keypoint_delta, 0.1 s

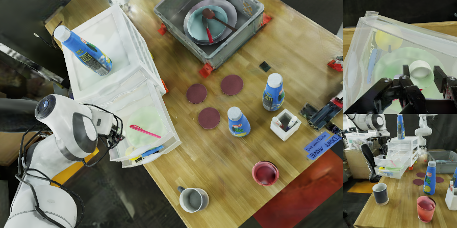R -487 795 212, 0 100 1, -55 -1 84, 35. Camera 979, -32 90 30, 94 33 0

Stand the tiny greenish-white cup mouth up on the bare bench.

R515432490480499524518500466
